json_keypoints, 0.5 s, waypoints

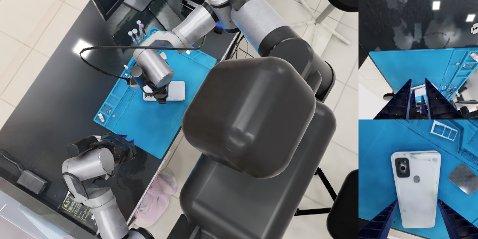R 316 -146 29, 0 0 -100, 48 -88 0, 77. L 323 87 88, -1 -36 -93, 100 -2 -1, 27. Camera 117 88 1089, 9 -15 -99, -87 -50 0
{"right": {"points": [315.6, -145.3, 149.0, 292.6, -103.2, 28.8, 339.4, -188.3, 29.3]}, "left": {"points": [324.1, 130.5, 199.7, 346.1, 86.7, 87.6, 299.2, 87.6, 87.9]}}

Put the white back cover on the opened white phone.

{"right": {"points": [316.8, -146.9, 158.4, 290.7, -95.6, 39.3, 343.6, -193.3, 37.5]}, "left": {"points": [322.4, 69.8, 184.9, 327.0, 27.4, 72.3, 307.8, 22.5, 75.2]}}
